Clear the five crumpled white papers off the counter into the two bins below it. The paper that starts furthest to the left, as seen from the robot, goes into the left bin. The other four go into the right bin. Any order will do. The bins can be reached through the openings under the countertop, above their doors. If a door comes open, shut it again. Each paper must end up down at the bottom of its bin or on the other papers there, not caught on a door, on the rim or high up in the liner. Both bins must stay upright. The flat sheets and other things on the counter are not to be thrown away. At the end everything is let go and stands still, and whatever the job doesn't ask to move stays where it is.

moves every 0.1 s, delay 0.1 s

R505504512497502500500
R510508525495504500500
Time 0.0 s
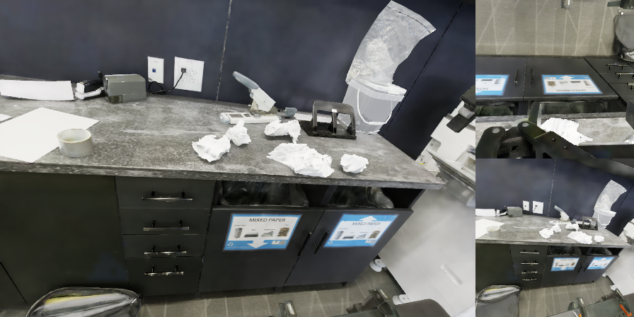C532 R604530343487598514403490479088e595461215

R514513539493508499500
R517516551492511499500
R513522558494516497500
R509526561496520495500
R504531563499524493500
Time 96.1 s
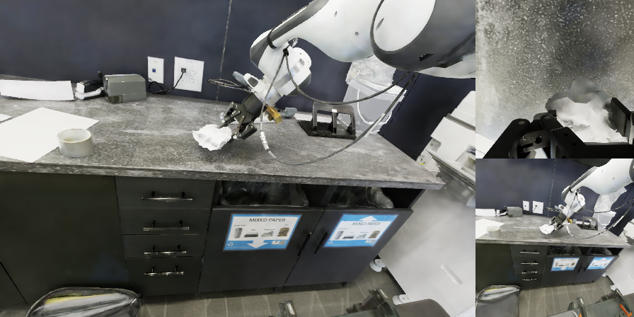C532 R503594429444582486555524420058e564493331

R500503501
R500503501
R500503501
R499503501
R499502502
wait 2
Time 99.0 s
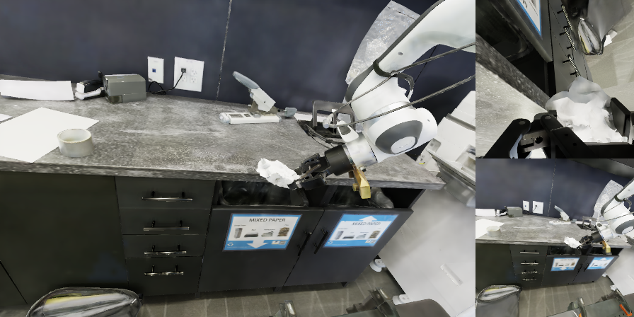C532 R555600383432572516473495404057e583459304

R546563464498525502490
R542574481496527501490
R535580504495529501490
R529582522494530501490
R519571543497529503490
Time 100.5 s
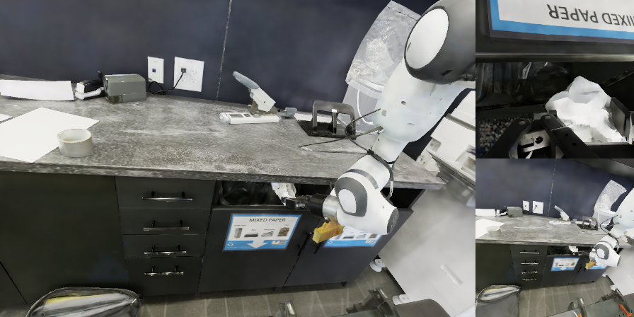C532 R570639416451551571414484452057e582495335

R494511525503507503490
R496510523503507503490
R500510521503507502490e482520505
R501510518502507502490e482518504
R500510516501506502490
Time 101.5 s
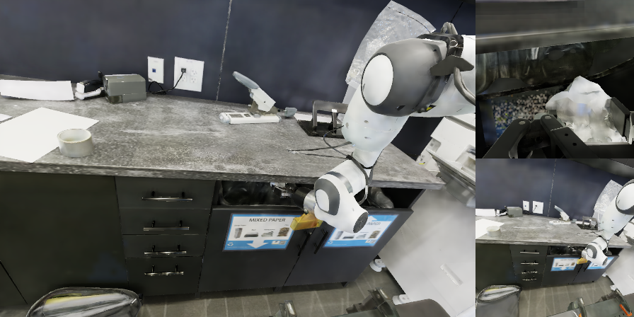C532 R565642434456539581410480461057e574508339

R501507502499503500531
R503507498499503500531
R504506496498503500523
R504505495498503499514
R504505494498503499500
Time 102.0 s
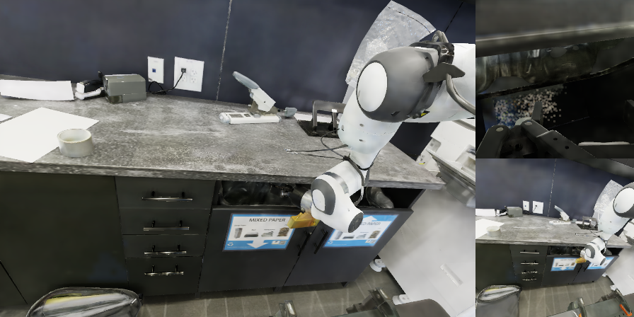C532 R564643437456537582410479462084e574510339

R503504494
R502503494
R502502495
R501500496
R501499498
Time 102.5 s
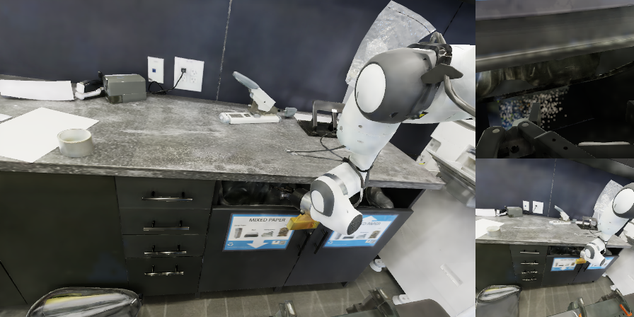C532 R565644436458538582409478464088e573511339

R501497499
R501497499
R501496499
R501496500
R501497500
R501498500
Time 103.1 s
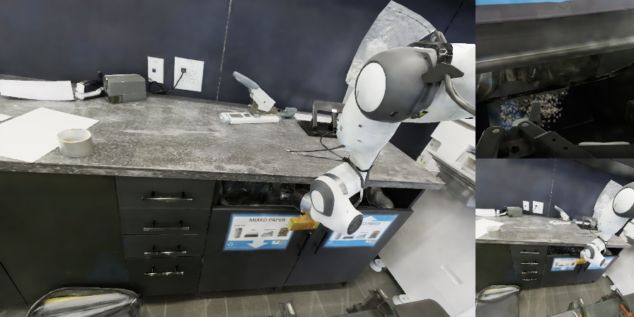C532 R565644435459539582409479464088e573510339

hold
hold
hold
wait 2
R503499487
R506499473499500499500
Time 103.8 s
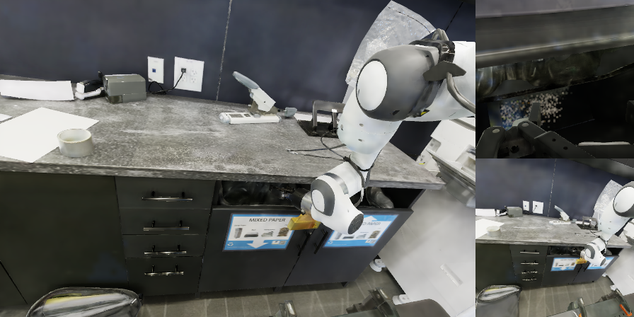C532 R565644435459539582409479464088e573509339

R511494460497501498500
R514488452496501497500
R518476448493501496500
R520467446491500496500e491446478
R521456445488500496500e491436470
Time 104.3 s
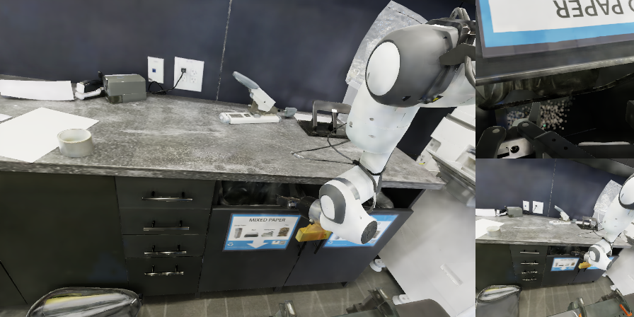C532 R571644421462547580407481467088e573501336

R520449444485499496500
R515444448485501497500
R512441453487502498500
R508441462490503499500
R506443469492502500500
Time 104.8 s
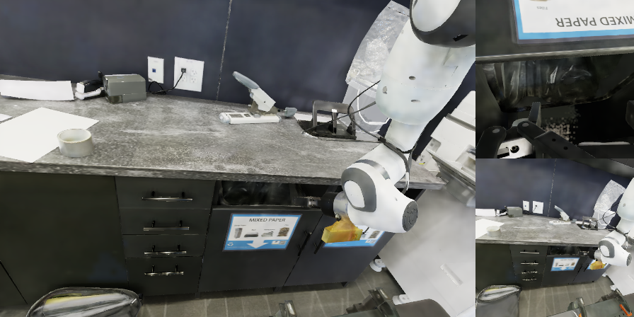C532 R579629403468562571405484472088e571480325

R504446477494501500500
R503449484495501499500e509459456
R502453488496501499500e508465459
R501456490496501499500
R499461491496500499500
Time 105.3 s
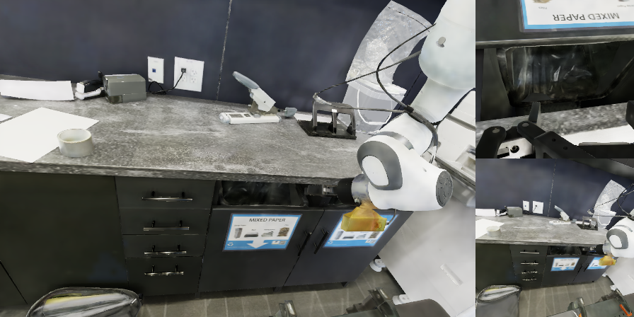C532 R582612395473569567404486476088e574464310

R500464492496500499500
R501467493497500499500
R501469494498500498500
R501471495498500498500
R501472495498500498500
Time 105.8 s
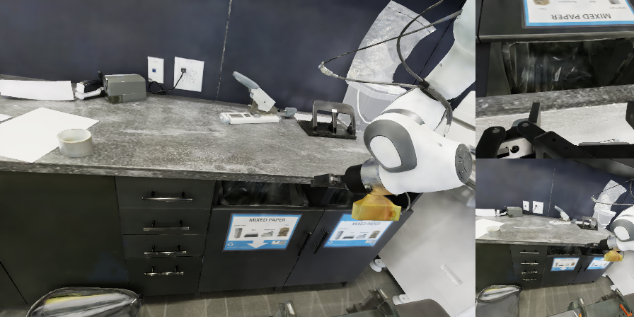C532 R582602391476573564403488477088e577457300

R500478498
R500484502
R500490504
R501494505
R501496505
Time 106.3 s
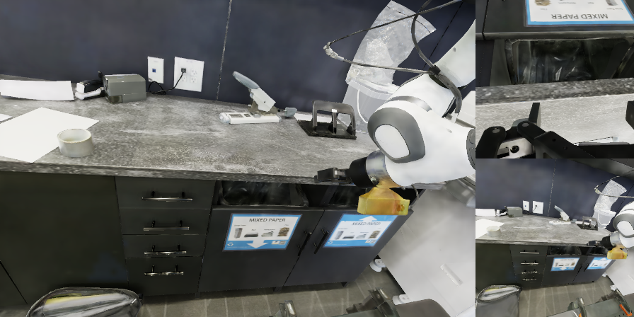C532 R582596389478575563403490478088e579454293

R501496506
R501496506
R501496506
R501497506
R501498505
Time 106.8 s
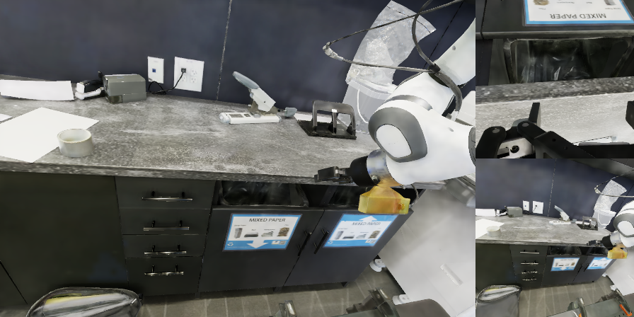C532 R582595389477575563403489477088e580454293

R501500503
hold
R501502500
R501502500
R501502500
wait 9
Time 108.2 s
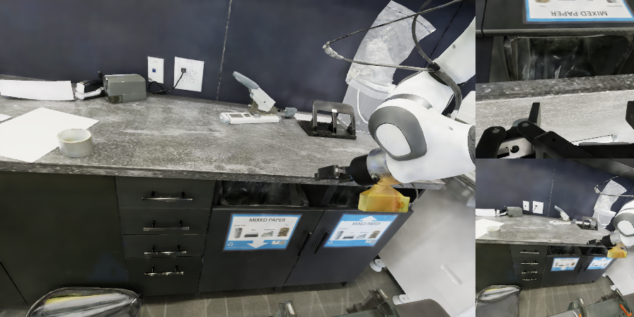C532 R582595390477574563403489477088e579454293

hold
hold
hold
hold
hold
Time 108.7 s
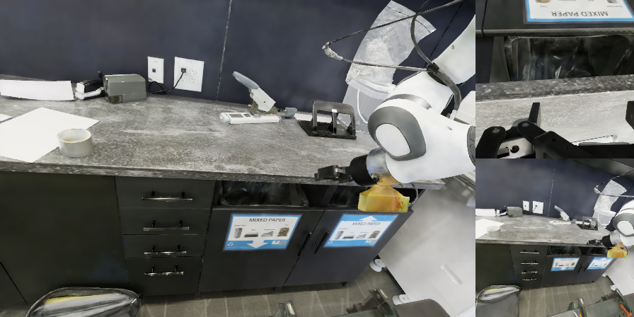C532 R582595390477575563403489477088e579454293

hold
hold
hold
hold
hold
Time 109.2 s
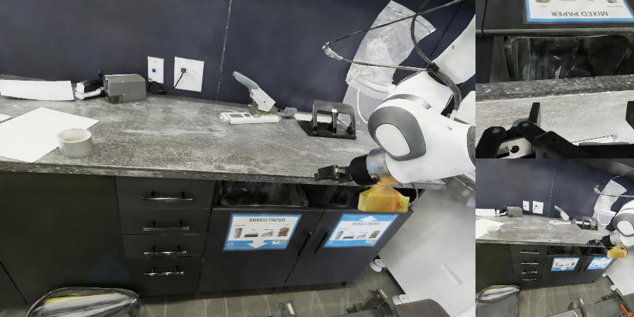C532 R582595390477575563403489477088e579454293

hold
hold
hold
hold
hold
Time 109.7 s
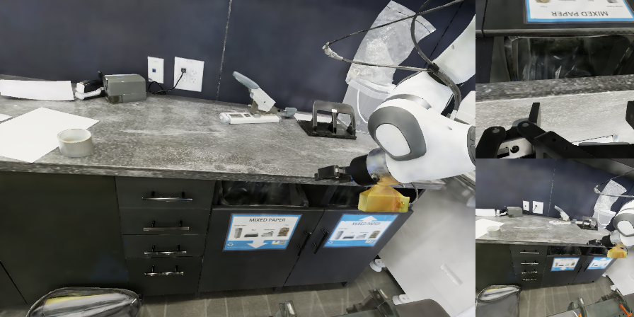C532 R582595390477575563403489478088e579454293

done
